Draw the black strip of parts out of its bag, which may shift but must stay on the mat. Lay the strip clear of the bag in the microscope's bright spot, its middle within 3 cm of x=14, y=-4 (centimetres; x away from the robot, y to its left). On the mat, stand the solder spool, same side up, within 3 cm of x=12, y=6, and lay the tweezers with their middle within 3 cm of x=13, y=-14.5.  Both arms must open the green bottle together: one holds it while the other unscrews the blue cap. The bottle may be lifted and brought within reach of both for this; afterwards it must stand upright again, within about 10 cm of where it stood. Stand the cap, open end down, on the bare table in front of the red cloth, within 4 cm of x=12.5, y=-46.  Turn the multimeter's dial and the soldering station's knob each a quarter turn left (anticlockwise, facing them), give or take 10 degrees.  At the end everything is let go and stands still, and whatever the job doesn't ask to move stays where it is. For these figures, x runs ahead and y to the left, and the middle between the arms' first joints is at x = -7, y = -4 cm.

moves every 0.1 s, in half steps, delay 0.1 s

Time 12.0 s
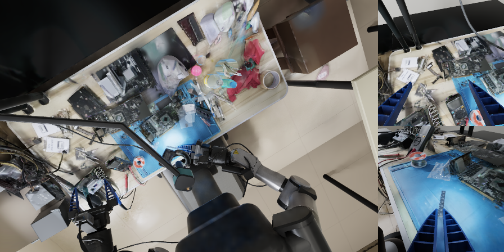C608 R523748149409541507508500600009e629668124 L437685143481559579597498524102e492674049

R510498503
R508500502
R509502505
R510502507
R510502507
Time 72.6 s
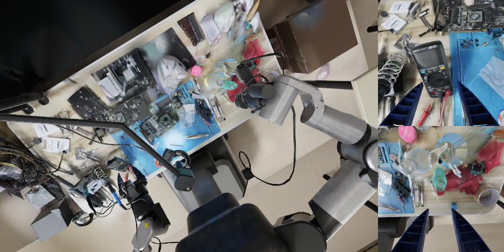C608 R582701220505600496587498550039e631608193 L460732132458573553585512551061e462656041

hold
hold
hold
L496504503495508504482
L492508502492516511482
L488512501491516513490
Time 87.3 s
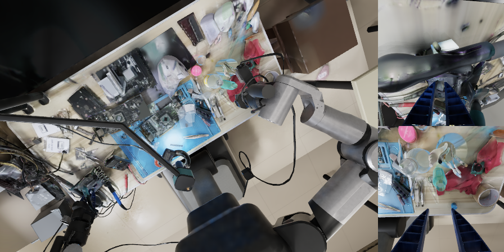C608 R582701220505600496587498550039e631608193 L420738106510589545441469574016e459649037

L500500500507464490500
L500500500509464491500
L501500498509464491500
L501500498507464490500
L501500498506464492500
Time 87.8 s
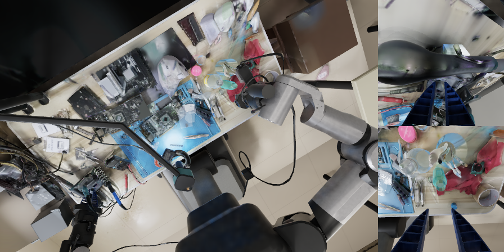C608 R582701220505600496587498550039e631608193 L420738106501585553417471548016e466651033

L501500498506466492500
L501500498507466490500
L501500498507464490500
L502500496506464492500
L502500496506464492500
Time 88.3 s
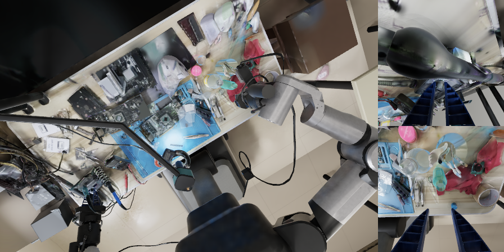C608 R582701220505600496587498550039e631608193 L420738106490582557405476519016e473653030

L502500496507466490500
L502500496507466490500
L502500496506464492500
L502500496506466492500
L502500496507466490500
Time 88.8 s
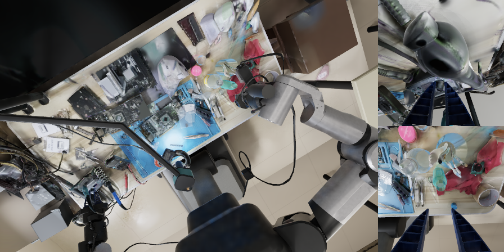C608 R582701220505600496587498550039e631608193 L419738106476579557403485481016e482656029

L502500496507464490500
L504500497505480496500
L504500497
hold
hold
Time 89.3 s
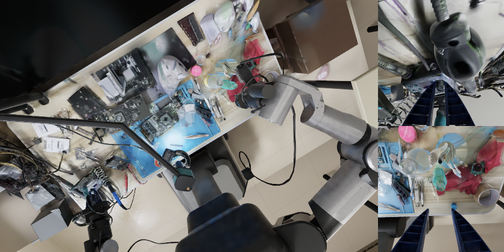C608 R582701220505600496587498550039e631608193 L419738106469578555408490462016e489660030

hold
hold
hold
hold
hold
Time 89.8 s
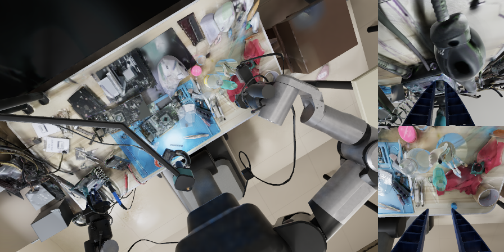C608 R582701220505600496587498550039e631608193 L420738106469578555408490462016e489659030

hold
L500500500500500500514
L500500500500500500511
L496482491499504502505
L493462480498508504500
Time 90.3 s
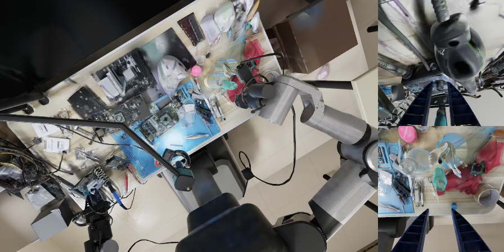C608 R582701220505600496587498550039e631608193 L420737106470578555408491463026e489658029

L480452469494518506500
L473450465492528507500
L468450462494530508500
L469452461494528508500
L480474473495514504500
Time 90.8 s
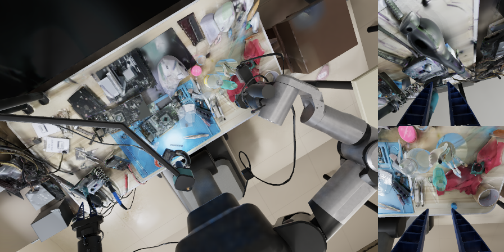C608 R582701220505600496587498550039e631608193 L415725099478578558402484485026e481648023

L490492490
hold
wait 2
R478512486512502507491
R459524471525504513491
R453530452525500513494
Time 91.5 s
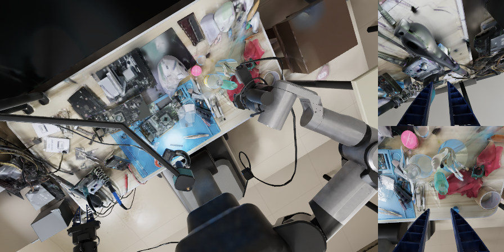C608 R579702220501600504588497547034e632608192 L413723097479579558402483488026e479645022

R453532452525500513500
R450536457524500515500
R450540457522498514500
R453546466518498512500
R454552471517500511500
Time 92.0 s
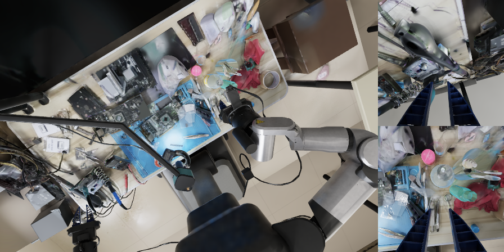C608 R567709214490595528590497544030e634613191 L413723096479579558402483488026e479645022

R457556484515502510500
R457560486513500509500
R465562497511502508500e481578485
R469562499510502507500e481574481
R482538499505502503500
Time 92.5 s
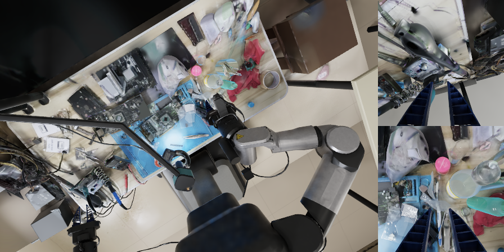C608 R555723212480587544590499543030e628632190 L413723096479579558402483488026e479645022

R483532498504500502500
R478534507507500504500
R484534500505502503500
R487528500504502502500
R488524501504500502500
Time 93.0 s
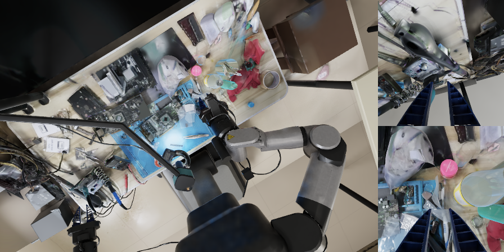C608 R550731214478584550591499542030e624641187 L413723096479579558402483488026e479645022

R488520501503500504500
R494516499
R495512497502500501500
R494512499
R495514497502500501500
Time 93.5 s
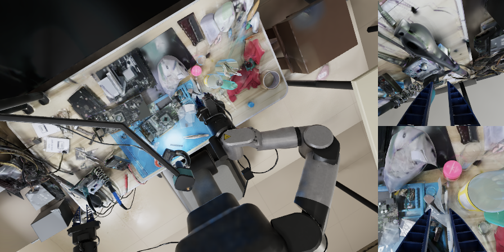C608 R548734215476582552591500542030e622644186 L413723096479579558402483488026e479645022

R494510499
R495512497
R494510499502502501500
R496508500
R498506495
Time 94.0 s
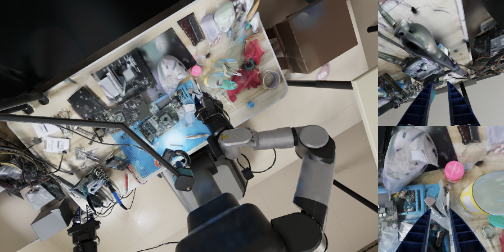C608 R546736215476581554591499541030e621647185 L413723096479579558402483488026e479645022

R500504496
R500502496
R499502497
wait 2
R500510504500498500494
R498520512500500500494
R500522516
R499516515
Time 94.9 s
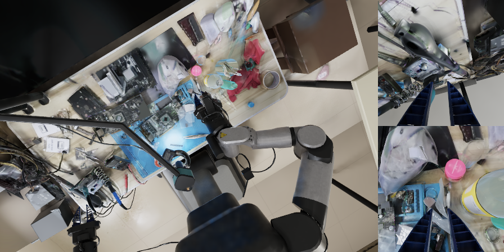C608 R546739217476581554591500541025e620648185 L413723096479579558402483488026e479645022

R500512513
R498506508
R497506505
R497508505
R499508506
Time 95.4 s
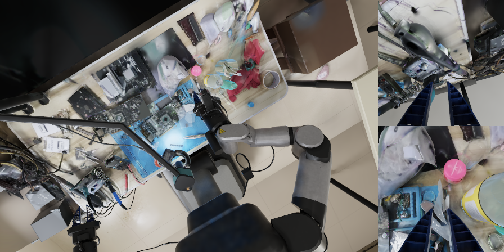C608 R546742219476581554591500541025e619649184 L413723096479579558402483488026e479645022

R498508508
R498506508
R499504506
R498502504
hold
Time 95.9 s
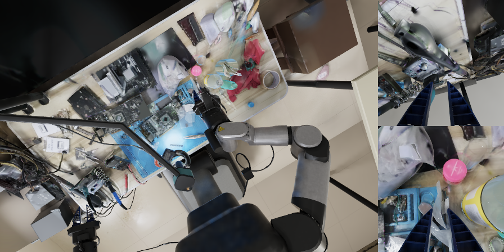C608 R546744220476581554591500541025e618649184 L413723096479579558402483488026e479645022

hold
hold
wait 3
R500500500500498500482
R500500500500498500482
R504500502500500500492
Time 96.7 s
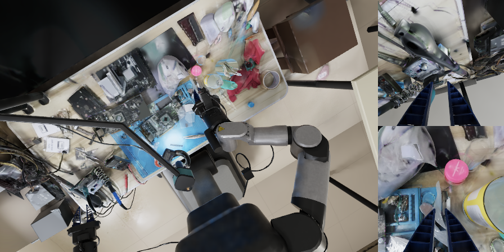C608 R545744220476581553591500542014e618649184 L413723096479579558402483488026e479645022

R504500502500500500495
hold
hold
R500500500500500500504
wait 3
R506494497
R514490494500496500500
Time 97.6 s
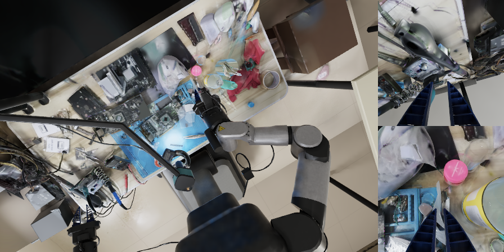C608 R546744220476581553591500542011e619649184 L413723096479579558402483488026e479645022

R517492493500492500500
R514498494500490500500
R512500495500490500500
R509500496500494500500
R508500498
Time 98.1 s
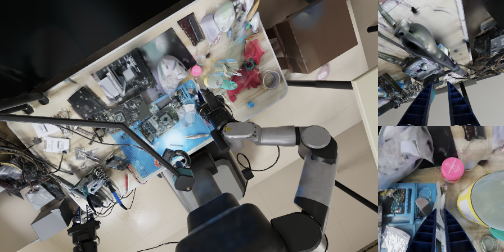C608 R549743219472581552588500548011e623646184 L413723096479579558402483488026e479645022

R506502497500496500500
R509504496
R509504496
R504502497
hold
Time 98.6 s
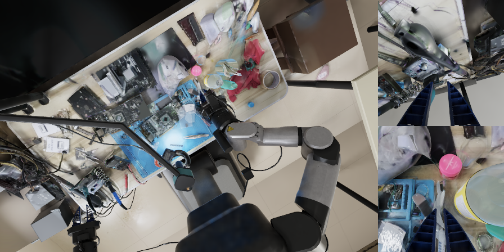C608 R551743218471581551587500550011e625645184 L413723096479579558402483488026e479645022

hold
hold
R498500499500498500514
R500500500500498500513
R508478489500500500508
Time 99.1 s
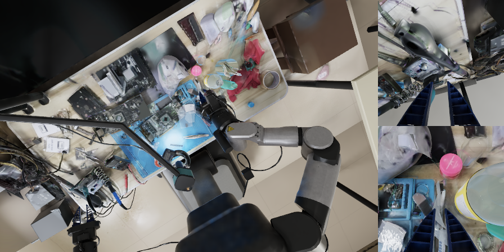C608 R551743218471581551587500550019e625644184 L413723096479579558402483488026e479645022

R516458475
R528440456
R539428448
R546422443
R546420443
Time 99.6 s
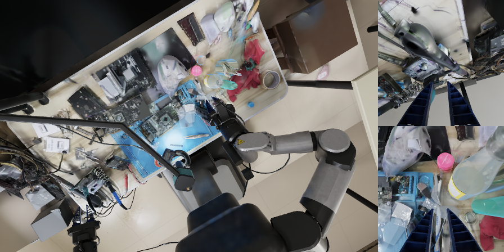C608 R557732211471581551587499550023e632638184 L413723096479579558402483488026e479645022

R527454467
R506486489
hold
hold
hold
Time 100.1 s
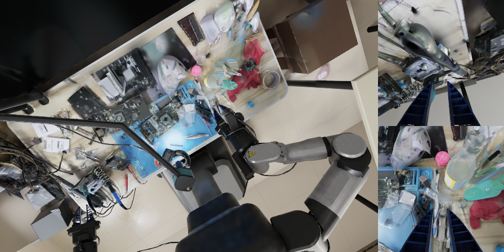C608 R563722203471581551587500550023e639631182 L413723096479579558402483488026e479645022

hold
hold
hold
hold
hold
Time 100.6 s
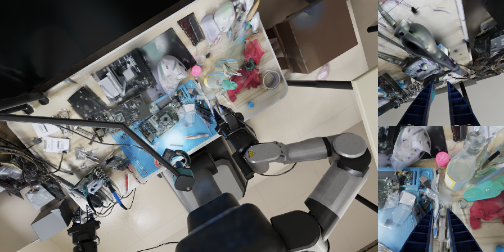C608 R563722203471581551587500550023e639631182 L413723096479579558402483488026e479645022

hold
hold
hold
hold
hold
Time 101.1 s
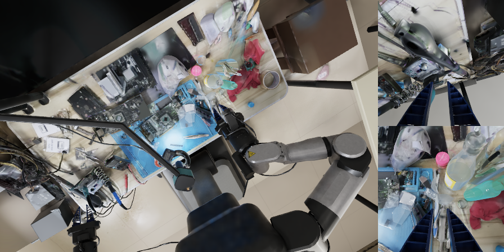C608 R563722203471581551587500550023e639631182 L413723096479579558402483488026e479645022

done
